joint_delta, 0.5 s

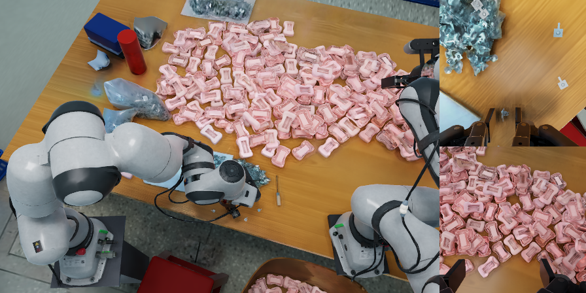R joints -5 -63 -6 -159 -1 123 -10, 348 -530 407, 47 1 -88, 1 -100 0, 90. L joints -69 23 -8 -134 7 155 -18, 103 -24 13, -1 1 -100, -91 -42 0, 28. Camera -227 12 1225, 43 -1 -90, -3 -100 0

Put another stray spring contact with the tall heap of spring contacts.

L494503506505506504491499
